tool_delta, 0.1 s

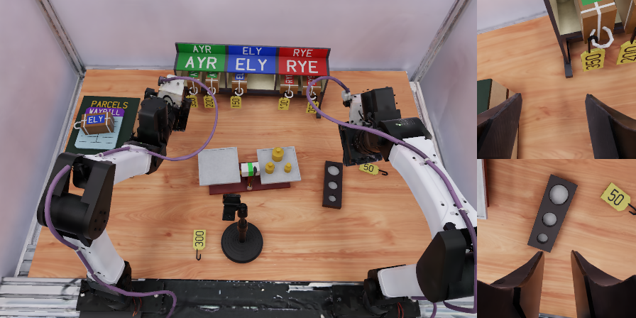R 278 797 468, -9 88 47, 98 -1 20, 30. L -195 827 651, 6 29 95, 96 23 -13, 64. Camera 965, 0 86 50, 100 0 0

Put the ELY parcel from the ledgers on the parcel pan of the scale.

R500500500500500500501 L468470460473466530501
